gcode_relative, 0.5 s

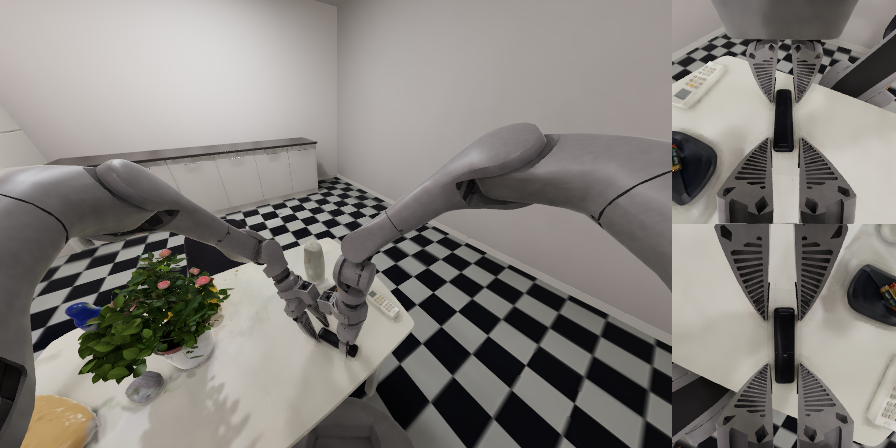R 349 -13 23, 0 0 -100, 88 -48 0, 47. L 396 77 19, -25 -47 -84, -88 47 0, 49. Base. Camera 48 24 678, 84 0 -54, 0 -100 0

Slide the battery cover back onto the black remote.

T1 G91 G1 X-1.7 Y-0.1 Z18.7 A0.1 B0.2 C-0.4 S47.9
T2 G91 G1 X6.6 Y13.5 Z18.9 A0.4 B-0.1 C0.0 S50.2
